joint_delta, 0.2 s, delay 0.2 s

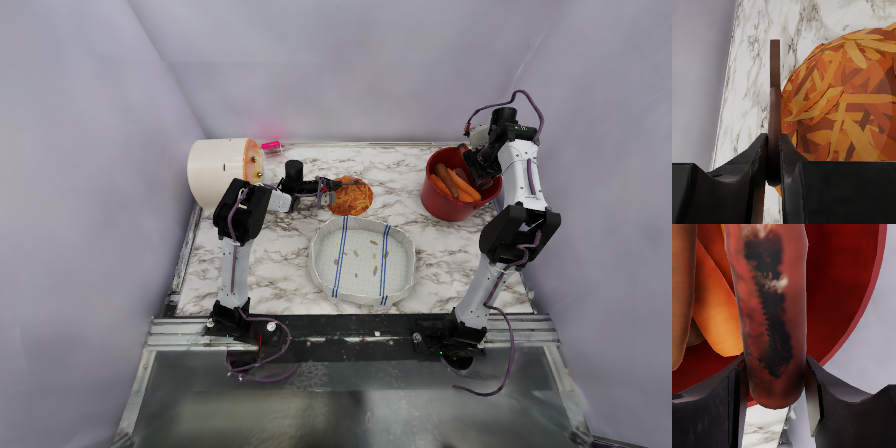R joints -8 121 124 -65 7 -32, 471 -413 185, 42 -18 -89, 30 -90 32, 40. L joints -15 129 71 40 56 64, 497 45 72, 29 -94 -18, -66 -6 -75, 10. Camera -110 16 853, 49 3 -87, 7 -100 0

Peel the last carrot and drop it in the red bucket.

R500498496502500500513 L500500497500502503515
